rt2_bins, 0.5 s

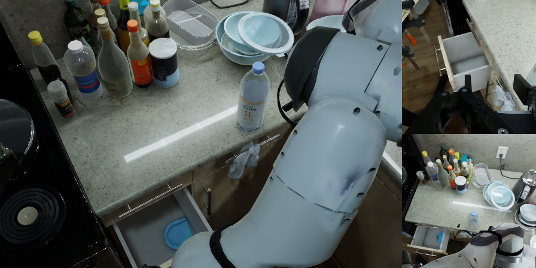R 492 -151 190, -23 76 -61, 97 23 -7, 57. Camera -118 73 1030, 55 0 -83, 1 -100 0

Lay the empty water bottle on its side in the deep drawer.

0 173 135 169 167 132 109 76
